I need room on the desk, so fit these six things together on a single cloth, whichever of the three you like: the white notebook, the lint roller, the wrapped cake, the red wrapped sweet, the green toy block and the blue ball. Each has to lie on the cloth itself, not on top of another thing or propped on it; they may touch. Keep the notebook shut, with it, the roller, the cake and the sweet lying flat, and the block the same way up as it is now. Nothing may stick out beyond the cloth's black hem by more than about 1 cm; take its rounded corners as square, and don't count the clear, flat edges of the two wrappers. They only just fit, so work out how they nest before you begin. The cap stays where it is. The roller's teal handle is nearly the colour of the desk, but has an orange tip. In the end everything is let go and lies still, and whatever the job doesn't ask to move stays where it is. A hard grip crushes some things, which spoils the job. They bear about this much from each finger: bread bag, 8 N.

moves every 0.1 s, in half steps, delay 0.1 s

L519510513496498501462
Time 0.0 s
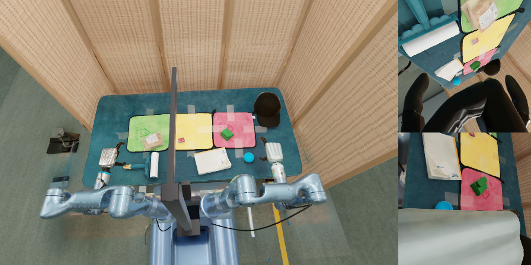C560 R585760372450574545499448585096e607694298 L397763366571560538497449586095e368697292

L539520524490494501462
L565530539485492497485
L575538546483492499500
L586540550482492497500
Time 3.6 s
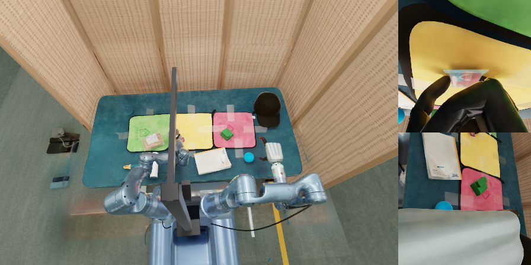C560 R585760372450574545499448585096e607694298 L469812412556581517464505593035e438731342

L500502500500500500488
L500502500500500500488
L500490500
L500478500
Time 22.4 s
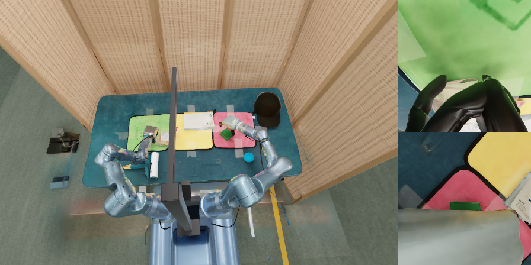C560 R545792419480596483432499573090e588724328 L429809415539592494516499599044e401711344

L581502493499514496500
L579500487498506494500
L579500484498502494500
L579500482498496494500
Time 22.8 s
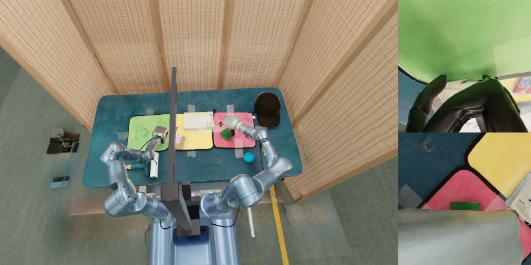C560 R545792419480596483432499573090e588724328 L445809413542590490524500597044e407713347

L579500479499492493500
L566500482499490493500
L553500485499492496500
L528498492
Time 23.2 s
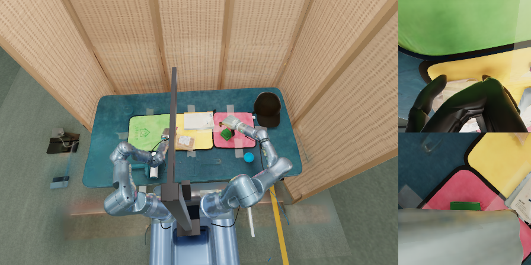C560 R545792419480596483432499573090e588724328 L459810410546589492519499598044e415715349

L512500495
hold
hold
hold
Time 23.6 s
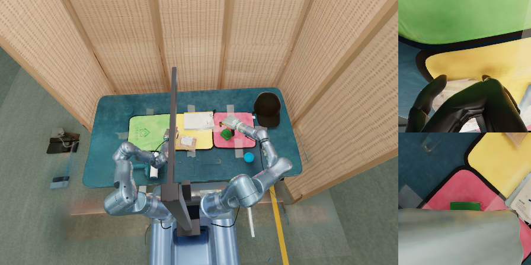C560 R545792419480596483432499573090e588724328 L461809409546588492518500598044e417716349

hold
L507500499500498500500
L516498497500494500500
L530498492500492497500
L539500490499490496500
L550502488499488496500
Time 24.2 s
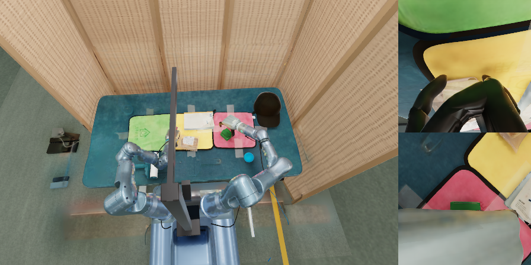C560 R545792419480596483432499573090e588724328 L465809408547588494514499599044e421718349

L558500487499488496500
L569500488499488496500
L572500491499488496500
L576500493500490494500
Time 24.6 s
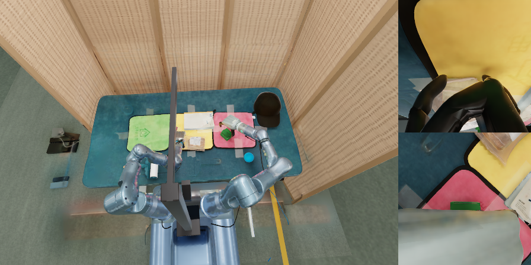C560 R545792419480596483432499573090e588724328 L477809406550587498505500600044e432721348

L575500495500492494500
L558500497499494496500
L543500497
L520500499e527492498
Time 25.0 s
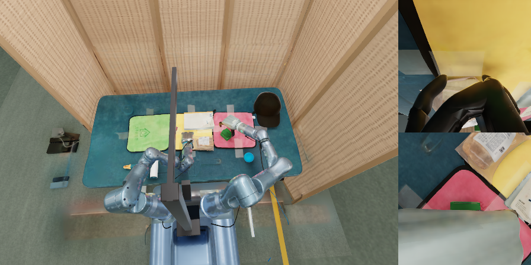C560 R545792419480596483432499573090e588724328 L490809405552585500499500600044e444724346

L510500496e514492501
hold
hold
hold
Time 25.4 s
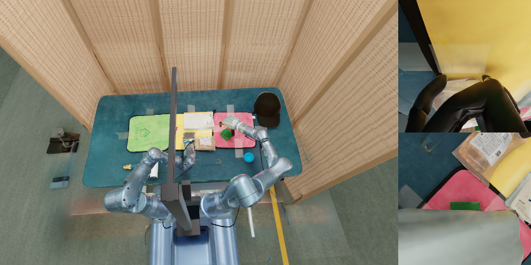C560 R545792419480596483432499573090e588724328 L491810405553585500499500600044e446723346

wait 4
R500506500 L490492501
R500512500 L479484500
R500516500 L457468493500498506517
R498514501 L446458481499498511517
R497514500 L430452471497498518509
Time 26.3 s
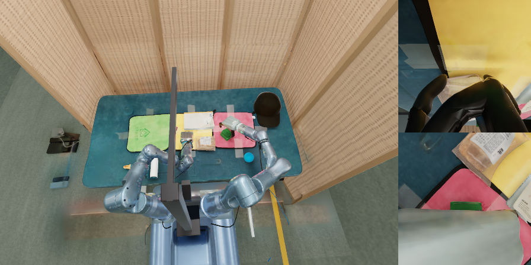C560 R545795419480597483432499573090e587726328 L487805403551586499500501600049e442719348

R497514500 L419450462494500524500e464444526
R498512501 L409454460494500524500e463446521
R498508501 L406460459494500524500
R498506501 L403474455494498527500
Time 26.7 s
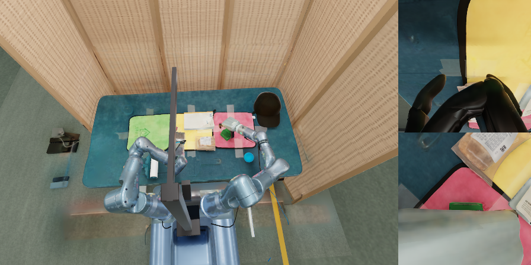C560 R545798419480597483432499573089e586727328 L471795395537593496501504600052e434710353

R498506501 L401482453492498528500
R498508501 L401492450492500528500
R498506501 L401496453494500527500
R498506501 L400500452492500528500
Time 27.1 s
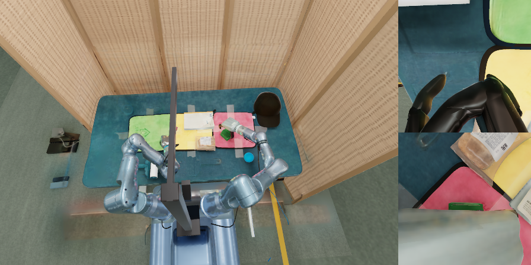C560 R545799419480596483432499573089e585728329 L451792386518598491500509600052e428706354

R500506503 L400500452492500528500
R498506501 L400506452492500528500
R498504501 L401510450492500528500
R498504501 L406516452494500527500
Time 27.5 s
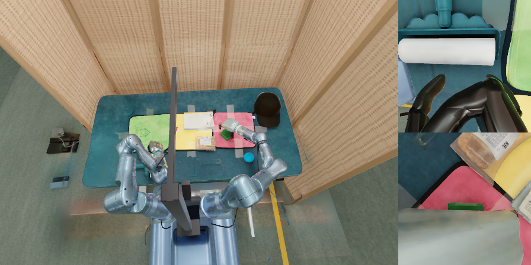C560 R545800419480596483432499573089e584729329 L432793376499599486498514599052e424706353

R500504500 L410522451493502525500
R500506500 L425526459494502521500
R501506502 L440524467496500517500
R498504501498502501460 L469516482497500508500
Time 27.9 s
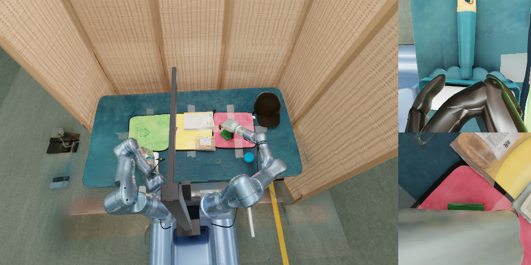C560 R545801419480597483432499573089e583730329 L415797367482597482496518598052e421711352

R498500501498500501460 L491506492
R498498501500500500478
R501500502500500500489
R501500502500500500489
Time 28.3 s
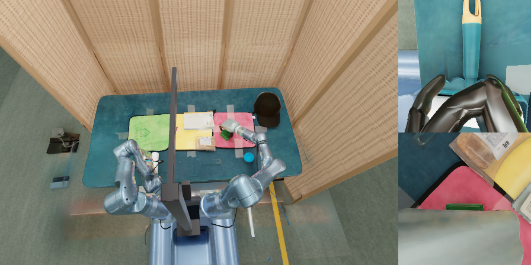C560 R544801419480596482432499573057e583730329 L412798366480596480496519598052e421713351

R501500502500500500489
R500482500
R500466500
R505456503
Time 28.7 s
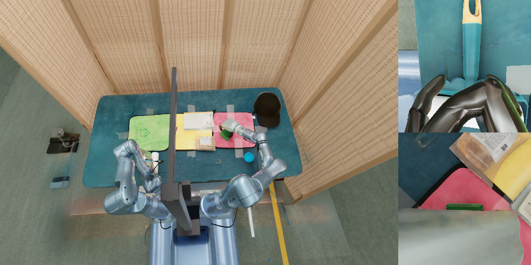C560 R544799419479596482432499573057e584728329 L412798366480596480496519598052e421713351

R508456501
R508474501
R508492501
R504502499
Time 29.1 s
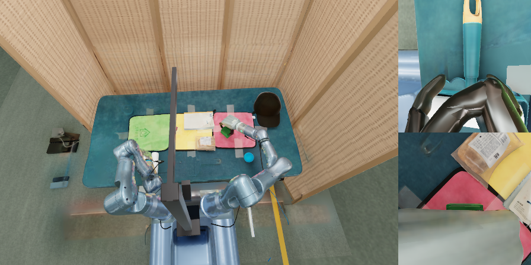C560 R544792419479596482432499573057e588724328 L412798366480596480496519598052e421713351

hold
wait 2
R473480502499510498490
R443460504499520498490
R420454508506520495490
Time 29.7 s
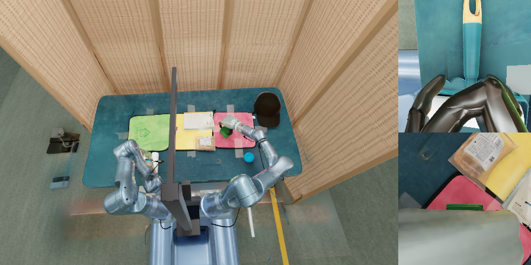C560 R540790419476595481437500577057e589719330 L412798366480596480496519598052e421713351

R457472511508514493490
R448464510508518493490
R418466510502530499490
R391464512500534497490
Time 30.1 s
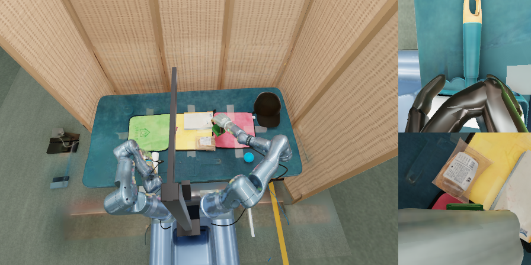C560 R526784419476596486448499585057e584698344 L412798366480596480496519598052e421713351

R393478514502538499490
R382490504500536500490
R380504499498534501490
R381506500498534501490
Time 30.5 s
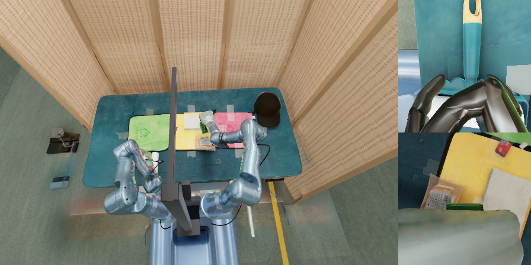C560 R504780422474596494472499596057e556689359 L412798366480596480496519598053e421713351

R390522498498530501490
R395536495498528501490
R425560493497520500490
R444576490497512500490
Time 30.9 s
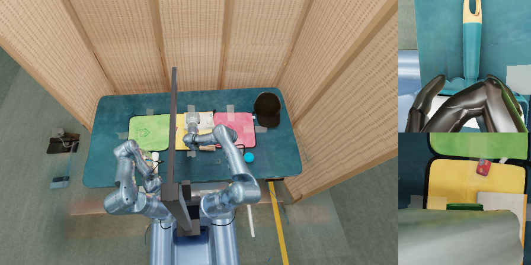C560 R484784424473596500493498600057e529698358 L412798366480596480496519598053e421713351

R472576490497506500490
R484568488
R493548495
R499536498
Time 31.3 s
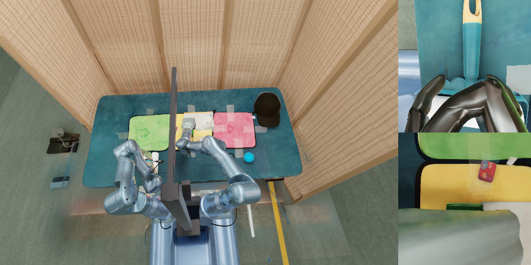C560 R479797423473596500497499600057e519711353 L412798366480596480496519598053e421713351

R506518500
R513508502
R521502506
R527500503
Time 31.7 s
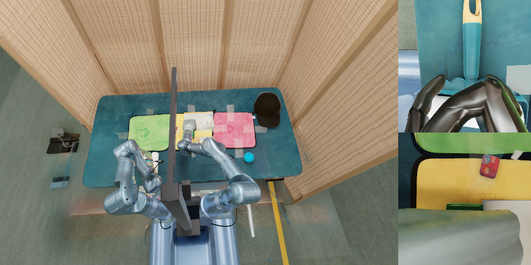C560 R481801423473596500497499600057e520713352 L412798366480596480496519598053e421713351

R534500502
R536500505
R532500504e516486510
R527500503e512486508
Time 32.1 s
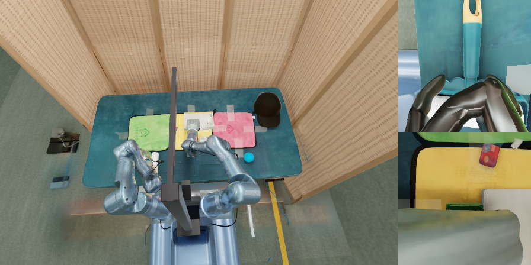C560 R487801423473596500497499600057e525712354 L412798366480596480496519598053e421713351

R514498501500500500518
R504500502500500500518
R500500500500500500510
R500500500500500500505
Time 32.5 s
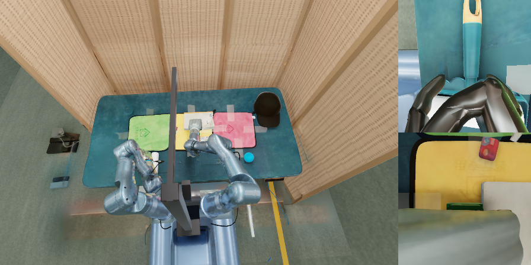C560 R490801424473596500497499600063e526711355 L412798366480596480496519598053e421713351

hold
hold
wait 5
R505470496 L498506501
R509440495502498499500 L497514500502500499500
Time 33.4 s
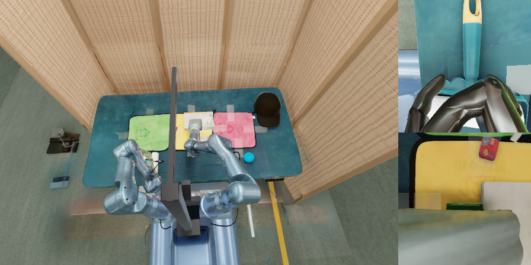C560 R490801423473596499497500600064e527709356 L412798366480596481496519598053e421713351

R549438486505492496520 L496520498500500497500
R586456468505486493520 L497520497500500497500
R612482458505486490512 L497518500
R610488462506484492505 L497520497500500497500
